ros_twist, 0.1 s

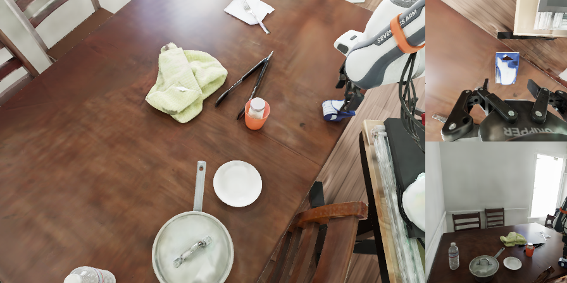R 190 -323 86, 0 0 -100, -2 100 0, 85. Camera 539 233 825, 4 -46 -89, -100 -8 0

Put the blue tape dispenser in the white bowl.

twist: {linear: {x: -0.006, y: -0.008, z: -0.068}, angular: {x: 0.00, y: 0.02, z: -0.08}}
gripper: {position: 0.084}
